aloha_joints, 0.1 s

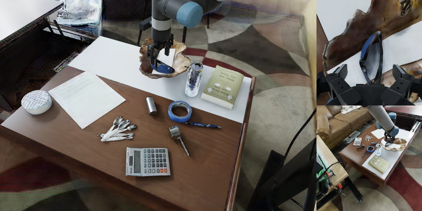R joints -191 -1 55 -143 -90 -7, 768 -18 111, -1 0 -100, -7 -100 0, 85. Camera 337 610 691, 37 -53 -76, -81 -59 3
[-3.342, -0.013, 0.952, -2.502, -1.571, -0.127, 1.00]

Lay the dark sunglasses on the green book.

[-3.342, -0.010, 0.946, -2.500, -1.571, -0.126, 1.00]
